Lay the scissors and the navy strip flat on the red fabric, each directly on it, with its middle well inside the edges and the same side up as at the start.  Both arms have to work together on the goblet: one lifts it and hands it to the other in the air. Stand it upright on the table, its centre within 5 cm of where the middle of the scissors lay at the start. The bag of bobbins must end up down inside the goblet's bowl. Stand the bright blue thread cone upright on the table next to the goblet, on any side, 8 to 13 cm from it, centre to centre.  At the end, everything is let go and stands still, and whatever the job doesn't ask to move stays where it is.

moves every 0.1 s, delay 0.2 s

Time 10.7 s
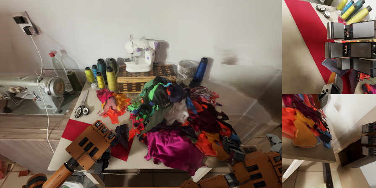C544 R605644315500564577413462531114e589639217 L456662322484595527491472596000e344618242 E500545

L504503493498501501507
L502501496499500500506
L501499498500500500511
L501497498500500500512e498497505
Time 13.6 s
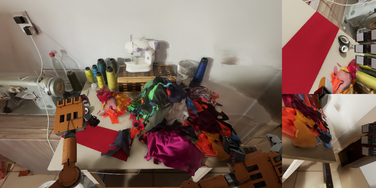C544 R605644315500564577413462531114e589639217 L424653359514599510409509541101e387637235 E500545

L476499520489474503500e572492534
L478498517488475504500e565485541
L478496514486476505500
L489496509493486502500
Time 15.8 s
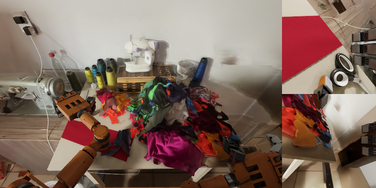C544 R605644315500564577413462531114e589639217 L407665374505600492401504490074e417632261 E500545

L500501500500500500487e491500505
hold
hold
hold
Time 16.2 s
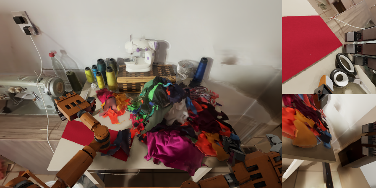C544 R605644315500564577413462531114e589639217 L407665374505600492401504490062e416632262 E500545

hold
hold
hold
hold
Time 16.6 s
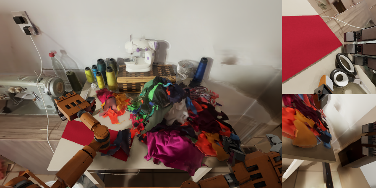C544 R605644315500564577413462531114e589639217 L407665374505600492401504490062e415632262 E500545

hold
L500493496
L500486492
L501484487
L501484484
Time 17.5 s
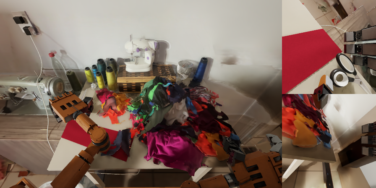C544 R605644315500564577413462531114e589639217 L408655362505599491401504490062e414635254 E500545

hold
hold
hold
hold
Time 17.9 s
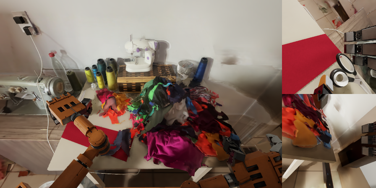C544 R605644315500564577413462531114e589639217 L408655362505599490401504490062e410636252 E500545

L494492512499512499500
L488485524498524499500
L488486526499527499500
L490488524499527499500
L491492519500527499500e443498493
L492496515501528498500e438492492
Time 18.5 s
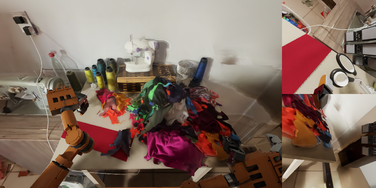C544 R605644315500564577413462531114e589639217 L403649372502599487404506528062e392637250 E500545

L491498508501528498500
L490500503501527498500
L489502495501527499500
L488502489502527499500
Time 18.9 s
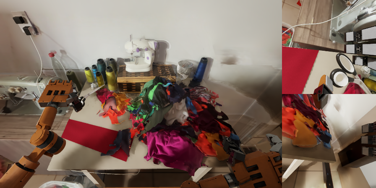C544 R605644315500564577413462531114e589639217 L400648377500599488424508564062e365631246 E500545

L487505480502527501500
L486506474503527502500
L488509467502527501500
L489511464502527501500
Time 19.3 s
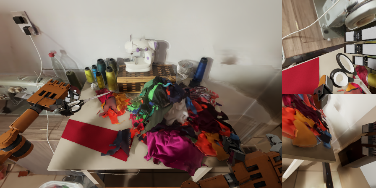C544 R605644315500564577413462531114e589639217 L394649369496600493456505590062e347623239 E500545

L490511461502527500500
L490510459501526500500
L492512467501520500500e501501506
L494514476501515499500e510509508
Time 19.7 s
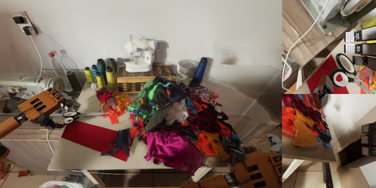C544 R605644315500564577413462531114e589639217 L389655351493600498498502600062e342620236 E500545

L497516488500508500500
L499514497
L500511500e512510503
L501507500e512510502
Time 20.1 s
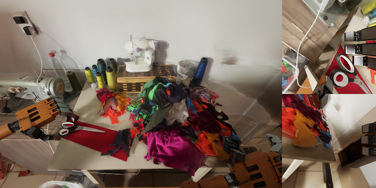C544 R605644315500564577413462531114e589639217 L387661346493600499508502600062e344621237 E500545

L501504500500500500512
L500501500500500499512
L500499500500500500513
L500499500500500500513
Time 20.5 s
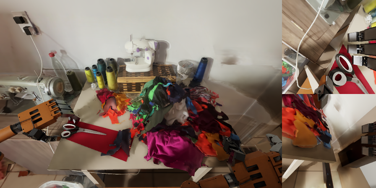C544 R605644315500564577413462531114e589639217 L388663346494600498508502600073e346623238 E500545

L500500500500500500514
L500499500500500500512
Le505504501
Le505504501
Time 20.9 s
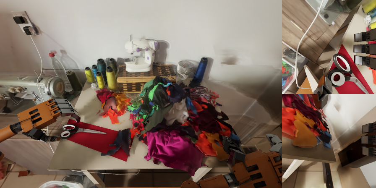C544 R605644315500564577413462531114e589639217 L388662346494600498509502600098e347623238 E500545

hold
hold
hold
hold
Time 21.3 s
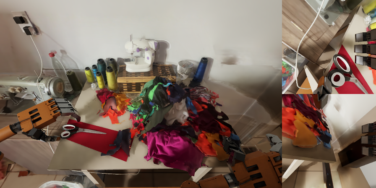C544 R605644315500564577413462531114e589639217 L388662346494600498508502600097e347624238 E500545

L500486499
L500473498500499499500
L504473510501493495500
L507476523502489491500
L511482536502483485500
L515486547502479481500e552530510
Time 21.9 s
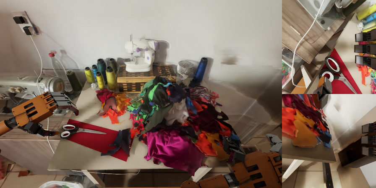C544 R605644315500564577413462531114e589639217 L390651350501600499500501600097e351626237 E500545

L517486552499478481507e557528517
L518486554497478481507
L518487556494479484500
L519487556491480485500
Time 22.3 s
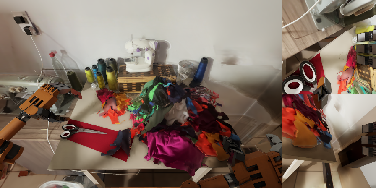C544 R605644315500564577413462531114e589639217 L396646372529596503468507594105e369635243 E500545

L519490555488482489507
L520493554485483492507
L519497549483485501500
L516501545482486510500
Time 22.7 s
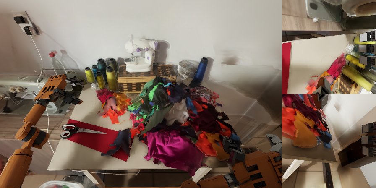C544 R605644315500564577413462531114e589639217 L406642395546589496447531579112e377632258 E500545

L507503533485487519500
L508501524487489522500
L510501516487491523500
L511500511488493523500
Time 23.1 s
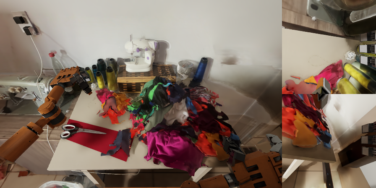C544 R605644315500564577413462531114e589639217 L410646409524595479425531558111e367617281 E500545

L507498506494496512500
L505497502
hold
hold
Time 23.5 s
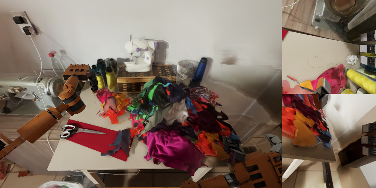C544 R605644315500564577413462531114e589639217 L414645412506595471417521551111e376611293 E500545

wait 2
L501506507
L501513513
L500515512
L502514510
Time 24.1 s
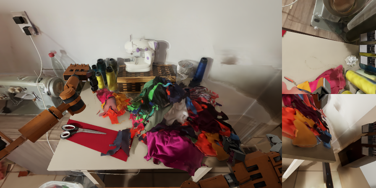C544 R605644315500564577413462531114e589639217 L414649415506595470416521550111e378611294 E500545

L501513507
L501513505
L500511501
L500510499
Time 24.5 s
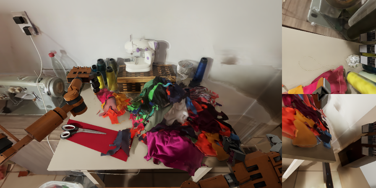C544 R605644315500564577413462531114e589639217 L414655418506595470416521550111e382611294 E500545

L498507495500501501500
L496505490500502501500
L495503487501503500500
L493503486
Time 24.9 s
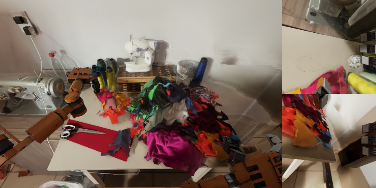C544 R605644315500564577413462531114e589639217 L414656417505596472417520552111e381613292 E500545

L493503486500502500500
L494503486500503500500
L494504486502503500496e488510483
L494506487503503501500e490512481
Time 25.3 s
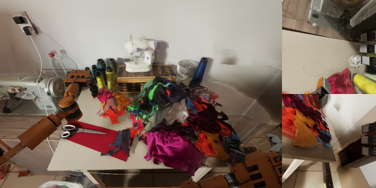C544 R605644315500564577413462531114e589639217 L411657411504596473419520556111e374616287 E500545

L495508486504503501489
L495508487505502501488
L494509486504502501495
L494507486504502501493
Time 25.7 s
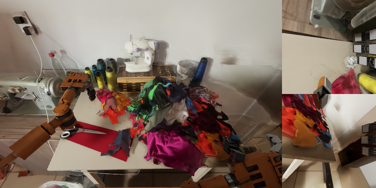C544 R605644315500564577413462531114e589639217 L409659405503598479422516560096e369620279 E500545

L494506485505502501500
L494506484505502502500
L494504486504502502495
L495501489504501501495
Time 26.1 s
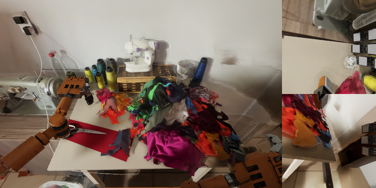C544 R605644315500564577413462531114e589639217 L407661399502599486423511563089e365623272 E500545

L496495495504501501500
L497490501504502502500
L496491509504502502500
L496494515505501502500
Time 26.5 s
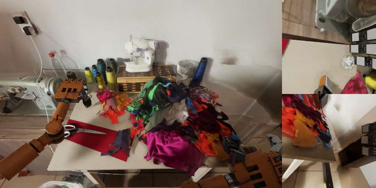C544 R605644315500564577413462531114e589639217 L406660397500600491424506565083e362623268 E500545

L495497519505501503500e507500509
L495498521504501504500
L495499521504501505495
L496499522505501504495
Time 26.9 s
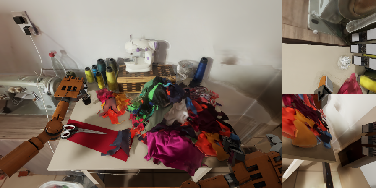C544 R605644315500564577413462531114e589639217 L403660403497600497425500567083e363622270 E500545

L497499513503501503500
L498499503
L500500500
hold
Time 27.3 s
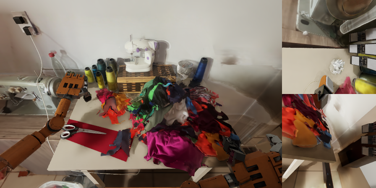C544 R605644315500564577413462531114e589639217 L402660409493600501426494567078e364620275 E500545

hold
L497506507500500500495
L495512513500500500495
L495511511
L497509507
L498506504500500500488
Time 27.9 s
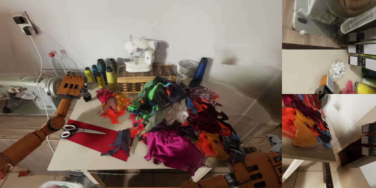C544 R605644315500564577413462531114e589639217 L401664413493600501426494567072e365619278 E500545

L498503502500500501488
L499502502500500500487
L499501502500500500485
L498501502500500500487
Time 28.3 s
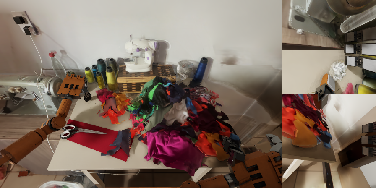C544 R605644315500564577413462531114e589639217 L400665414494600502426494567045e365618280 E500545

L499501502500500500485
L499501502500500501490
L499501502500500500487
hold
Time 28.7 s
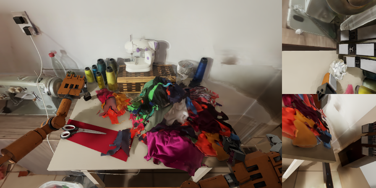C544 R605644315500564577413462531114e589639217 L399666415493600502426494567019e366617281 E500545

hold
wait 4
L499492500
L500483500
L501478500
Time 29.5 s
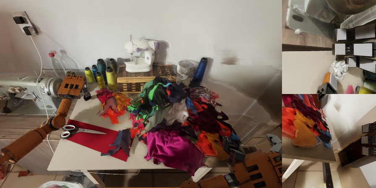C544 R605644315500564577413462531114e589639217 L400665415493600501427494568019e365617281 E500545

L500475500
L500485500
L500497500
hold
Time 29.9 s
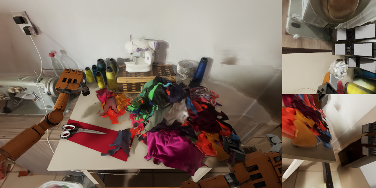C544 R605644315500564577413462531114e589639217 L400654416493600503427493567019e365618279 E500545

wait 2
L509499479497492490500
L519498457494485480500
L526502448490491474500
L524500448488498474500
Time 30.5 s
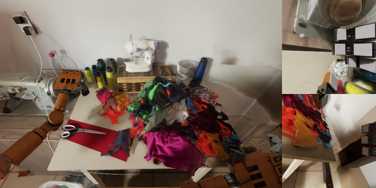C544 R605644315500564577413462531114e589639217 L402653407505600499419505559019e367623272 E500545

L523500449489509476500e477504466
L519499450491517479500e455490469
L516498448495523485500
L514500447497527490500
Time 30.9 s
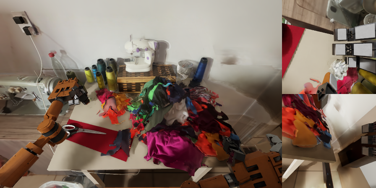C544 R605644315500564577413462531114e589639217 L412653385538590480434541563019e362627257 E500545

L511500446501529497500
L510500445505530500500
L509502444509529503500
L508502445511527506500
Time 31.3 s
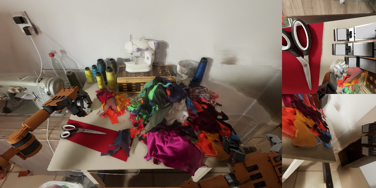C544 R605644315500564577413462531114e589639217 L418652362533588465470544585019e344620245 E500545

L508503445513525507500
L506502447516525507500e513513470
L505503447518524506500e517515470
L504504447520523507500
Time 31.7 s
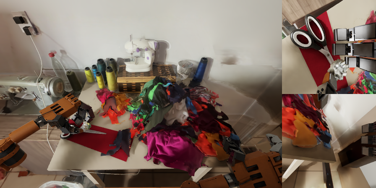C544 R605644315500564577413462531114e589639217 L421652339512597477503523597019e343619234 E500545

L503504450518521505500
L503505454517519504500
L502511468511513502500e511506486
L501516481506507501500e515510492
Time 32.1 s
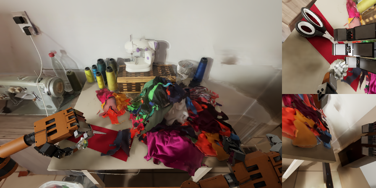C544 R605644315500564577413462531114e589639217 L422654318499600505534496594019e347622224 E500545

L500517493503503501500
L500516498
L500511499
L500505499
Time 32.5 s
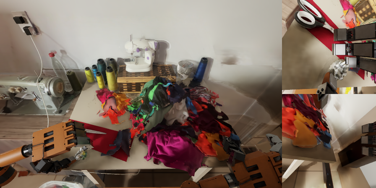C544 R605644315500564577413462531114e589639217 L422662313498600510539492592019e350624221 E500545

L499502499500500500518
L498501498500500500518
L498500498500500500516e505503496
L499500498500500500514e505503497
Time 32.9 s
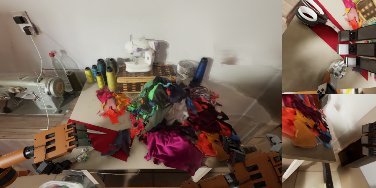C544 R605644315500564577413462531114e589639217 L422663313499600510540491591037e351625221 E500545

L499500498501500500516
L498500498500500500513
hold
hold
